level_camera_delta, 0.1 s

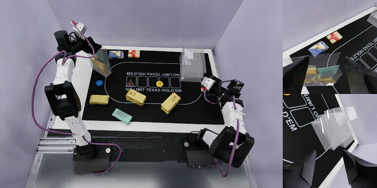R 385 755 494, -50 37 78, 45 -66 60, 58. L -252 653 688, 62 18 77, 79 -8 -61, 74. Camera 933, 2 88 48, 100 -2 0

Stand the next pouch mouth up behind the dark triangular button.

R483495518544471475499 L499502503502499502501
